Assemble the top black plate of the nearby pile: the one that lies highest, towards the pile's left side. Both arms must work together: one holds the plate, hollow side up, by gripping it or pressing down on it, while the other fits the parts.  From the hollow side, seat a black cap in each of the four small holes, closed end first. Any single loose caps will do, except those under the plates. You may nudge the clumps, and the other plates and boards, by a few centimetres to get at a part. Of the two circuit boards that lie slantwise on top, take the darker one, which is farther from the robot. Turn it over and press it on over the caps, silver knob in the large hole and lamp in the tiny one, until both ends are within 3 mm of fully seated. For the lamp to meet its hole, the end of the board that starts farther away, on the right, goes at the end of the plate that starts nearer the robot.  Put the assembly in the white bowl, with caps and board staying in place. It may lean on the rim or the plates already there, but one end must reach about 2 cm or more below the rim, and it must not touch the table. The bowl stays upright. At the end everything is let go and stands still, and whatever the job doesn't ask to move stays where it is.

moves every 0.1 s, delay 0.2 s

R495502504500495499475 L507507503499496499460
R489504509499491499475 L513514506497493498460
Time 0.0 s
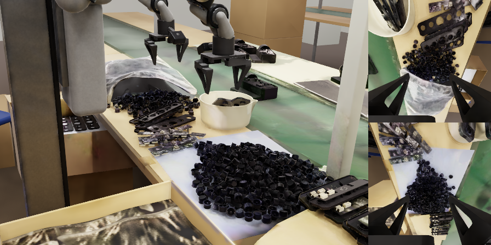C521 R528580515502600499590498543089e502493444 L488580599503600502410504456089e415495624

R477507517498481499486 L525527511494486496460
R468508527498473498500 L531538512492481496473
R460511533498466497500e514496528 L536545514491477495489e524548501
R458511537497462496500e517495536 L536547510489477495500e523551497
R462510540497461494500 L539545512490478495500
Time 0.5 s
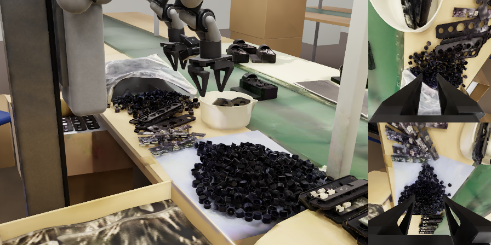C521 R519584521507600497574497567063e505494448 L501590606511599497423506436030e421506625

R463510541498461494500 L539545512490478495500
R456514536496460495500 L526546504492484497500
R457514535496460495500 L515545499495491498500
R457513537496460495500 L506535495497497499500
R457514537496461495500e507504563 L502525498
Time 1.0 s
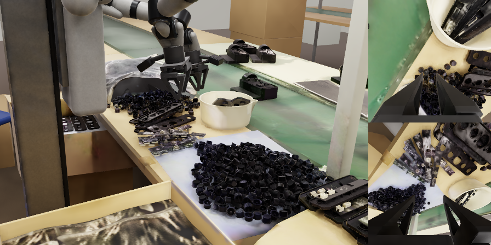C521 R498591539517599499515498599063e513495468 L518610613521597489450501413028e431528621

R455514536496461495500e502506565 L501512501
R455513537497460494500 L502503502
R458513533497463495500 L502500502
R460514530496465495500
R475519523497476496500
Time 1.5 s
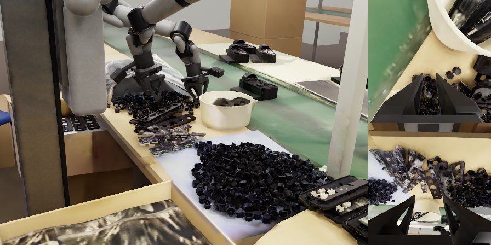C521 R477598557524597508450506586063e515498496 L518619612522597486452498412028e432534618

R486524516499485498500
R496524507499494500500
R499520504
R496510503e500514500
R496505501e501509498
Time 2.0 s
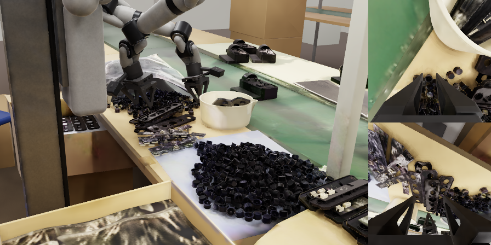C521 R471607565526596511427512567063e512503511 L519619613522597487452499412028e432534618

R496501500
hold
hold
R501509501500501498500 L501508500
R501519503 L503515501
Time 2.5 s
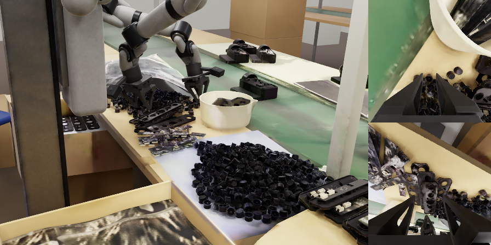C521 R470609565525596512426511567063e512507511 L519619613522597487452499412028e433534618

R502523504500501498500 L499514500
R500520504 L495507500
R499516504e498519498 L496502500
R501514504e499518495 L498500500
R499508501
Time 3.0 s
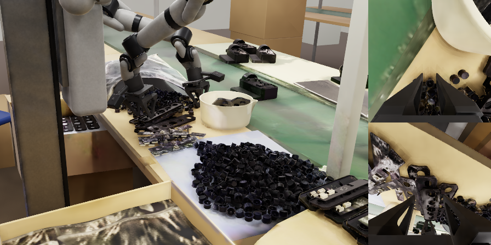C521 R472618566528595511427514567063e511512513 L519623613523597487452500412028e433536617

R501502502
R500499502
R500499502
R500499502
R500499502
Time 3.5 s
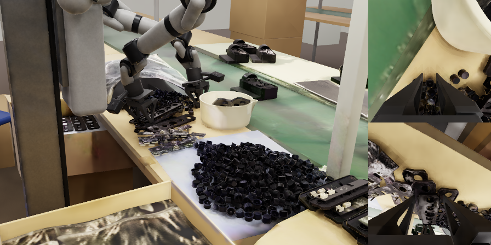C521 R471621566527596511427513567063e511516512 L519623613523597487452500412028e433536617

R500499502
hold
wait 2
L497500501
L494500503
R500500500500500499467 L491501504
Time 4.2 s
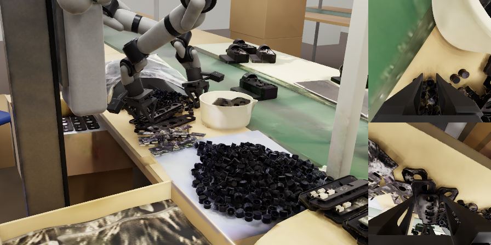C521 R471621566527596511427513567063e511516512 L519623613523597487452500413028e433536617

R500500500500500499467 L491501503
R500500500500500500480e501505495 L495501501500499499481
R500500500500500500483e501505494 L499501500500499499481
R500501499499500501483 L500501498499500500491
R500501497499500500483 L500501498499500500491
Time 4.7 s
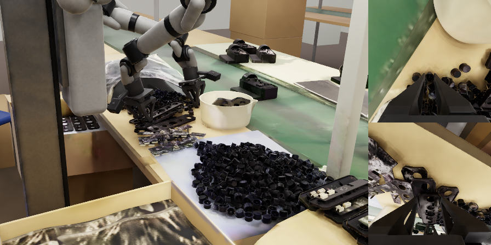C521 R472620567528595512427513567049e511517511 L516623615523597488452501412020e430535618

L500501498499500500491
L500501498
hold
hold
hold
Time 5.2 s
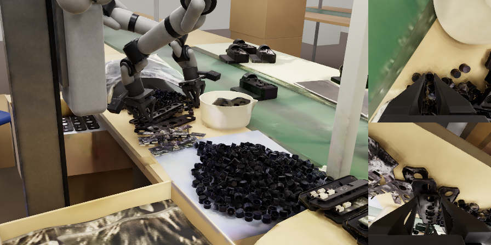C521 R472621567528595511427514567049e511517510 L516623615523596488452500412020e430535618

R500491500 L500490499
R501481501 L500480500
R507474501501497501490 L498476499501509500490
R515473499500495500490 L498477501502517500490
R528477490498487503490 L497479500503530500490
R535478488498480506490 L497480500504539499490
R546478484498478506490e504452472 L497479501505545498490
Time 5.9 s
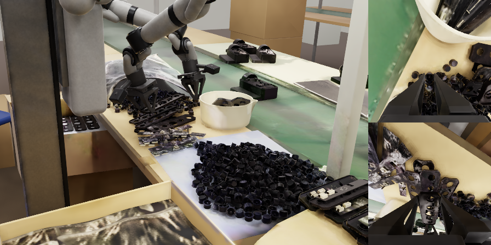C521 R474611565525596512423513562049e513508507 L515615612520596482437499422020e429528621

R546478484498477506490e500457475 L495481504505546499490
R543480486499479506490 L493482502505546500490
R542482487499481505490 L493483500504546500490
R530486491499486503490 L494484499504547499490
R521490495499491502490 L495484499504546499490
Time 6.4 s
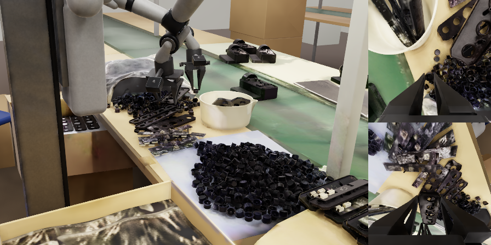C521 R492602557507599514404503527049e514489496 L513606608505597475400504492020e429517623

R508495499500495501490 L499481495504547498490
R503497501 L500481495504547498490
R501498501 L499483496504547499490
R502499501 L499483495503547500490
R502499501 L499482491502543501490
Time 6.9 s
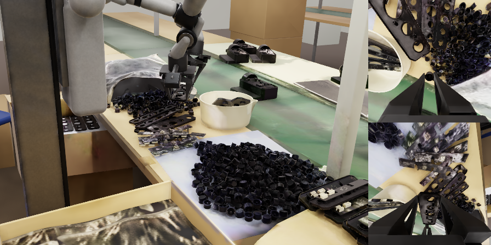C521 R499599554503599514401501516049e513485494 L509598606488598483429504570020e436515622

L498482489502539501490
L495483486502530504490
L491486484501522507490
L487485476499510511490
L484484471500502515490e527460479
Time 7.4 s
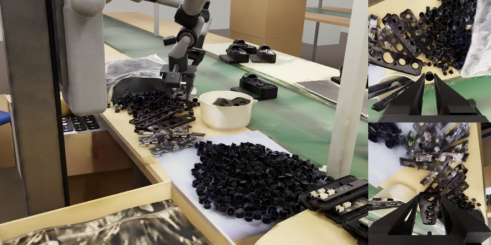C521 R499598554503599514401501516049e513484494 L504590600475597496487501599020e449512617

L493494481501499510490e524474481
L509501491501500502490
L511510497
L506517501
L503512500
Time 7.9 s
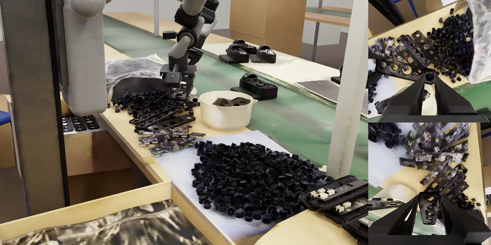C521 R499598555503599514401501516049e513484494 L500588591460592496492501600020e458502610

L501505501
hold
L501500502
L501500502
L501500502
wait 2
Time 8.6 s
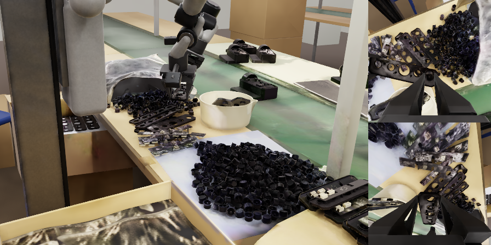C521 R499598555503599514401501516049e513484494 L501591591459591496492501600020e460506609

hold
L502502501
L504504502
L504505501
L501507500
L500505499
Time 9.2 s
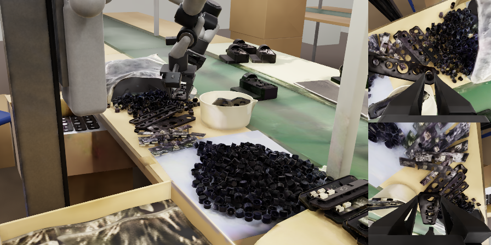C521 R499598555503599514401501516049e513484494 L502592591460592497492500600020e461506609

L499502500
hold
hold
L499503501
L500506501
L501507500
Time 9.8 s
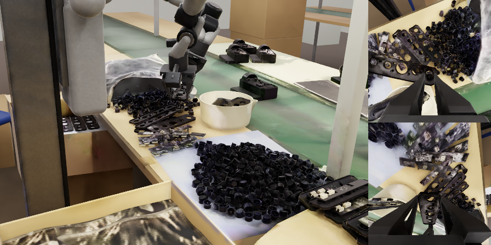C521 R499598555503599514401501516049e513484494 L503593591460592497493500600020e461508608

L501508499
L501506499
L501506500
L500504500
L500502500e503498497
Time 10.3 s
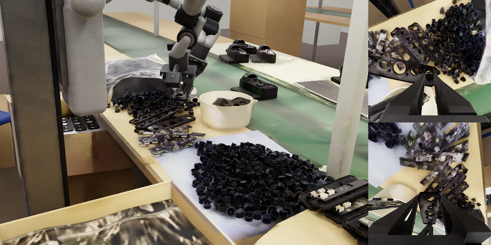C521 R499598555503599514401501516049e513484494 L504596591460592497492500600020e462510607

Le503497498
hold
hold
hold
hold
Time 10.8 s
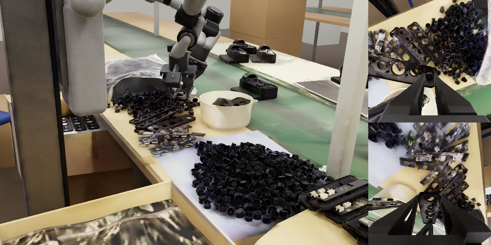C521 R499598555503599514401501516049e513484494 L503597591460591497493500600020e463511607

L500500500500499501514
L500500500500499501510
L500499500500500500507
hold
hold
hold
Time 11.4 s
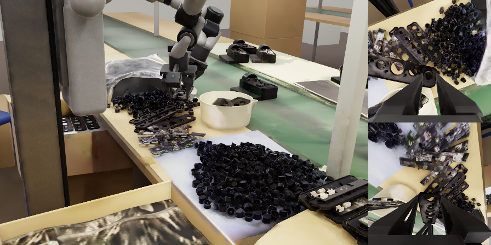C521 R499598555503599514401501516049e513484494 L503597592459591497492499600029e463510606

L499491500
L498483500
L487489499501494497500
L474500498502488495500
L451515500503482494500
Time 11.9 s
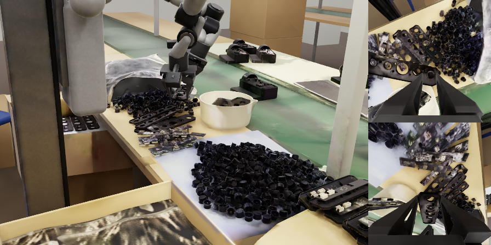C521 R499598555503599514401501516049e513484494 L503593590460592497492500600029e460507608

L438524502504478493500
L432525500504476493500
L435524500504476493500
L441522498504478493500
L444521498503479493500
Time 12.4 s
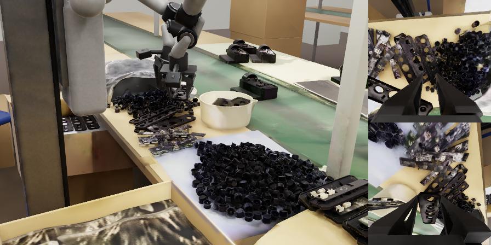C521 R499598555503599514401501516049e513484494 L480601587475596490460499591029e433501621

L463528499502486495500
L480535501501493498500
L496531500
L498524497
L501513499
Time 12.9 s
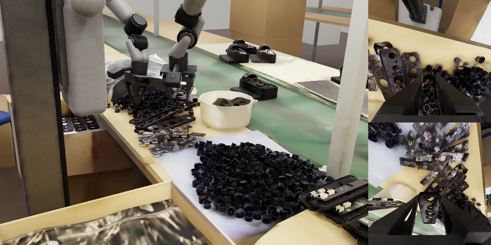C521 R499598555503599514401501516049e513484494 L461614587486598489438500578029e416500623

L501506500
L502501501
L502501501
L502501501
hold
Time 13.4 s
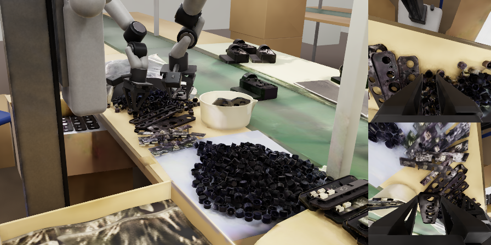C521 R499598555503599514401501516049e513484494 L460618586485598488438500578029e417503623

hold
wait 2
L500503500
L501506500
L501507499
L501506499
